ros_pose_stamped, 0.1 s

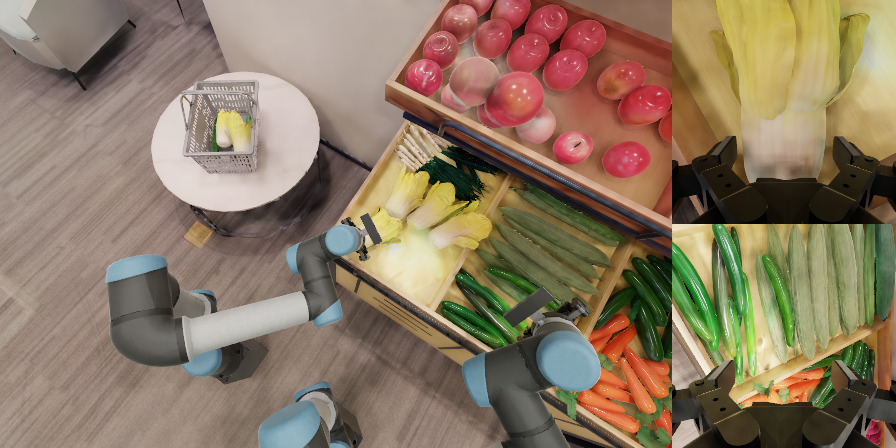R 562 -442 550, 50 -23 -83, 80 -25 55, 85. L 576 41 276, 39 0 -92, -48 -85 -21, 85. Camera 243 -92 1298, 30 20 -93, 56 -83 0
right_pose: {position: {x: 0.5619, y: -0.4418, z: 0.5497}, orientation: {x: 0.779, y: 0.558, z: 0.143, w: 0.249}}
right_gripper: {position: 0.0847}
left_pose: {position: {x: 0.5758, y: 0.0415, z: 0.2756}, orientation: {x: -0.942, y: 0.267, z: -0.193, w: 0.055}}
left_gripper: {position: 0.0845}

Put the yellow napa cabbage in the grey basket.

right_pose: {position: {x: 0.5617, y: -0.4418, z: 0.5498}, orientation: {x: 0.779, y: 0.558, z: 0.143, w: 0.250}}
right_gripper: {position: 0.0850}
left_pose: {position: {x: 0.5801, y: 0.0429, z: 0.2647}, orientation: {x: -0.943, y: 0.267, z: -0.193, w: 0.055}}
left_gripper: {position: 0.0847}
